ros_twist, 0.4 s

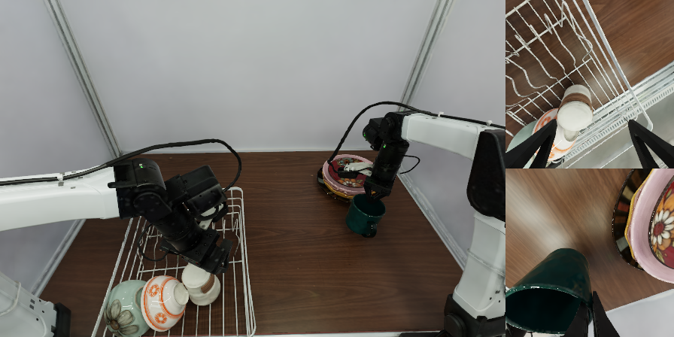R 347 -331 115, -3 5 -100, 83 -55 -5, 5. L 135 111 164, 10 -24 -97, -49 -85 17, 93. Camera -170 11 657, 77 0 -63, -1 -100 -1

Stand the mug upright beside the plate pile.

right_twist: {linear: {x: 0.018, y: -0.028, z: 0.003}, angular: {x: -0.10, y: -0.07, z: 0.02}}
right_gripper: {position: 0.000}
left_twist: {linear: {x: -0.004, y: 0.015, z: -0.018}, angular: {x: 0.06, y: 0.04, z: 0.00}}
left_gripper: {position: 0.093}
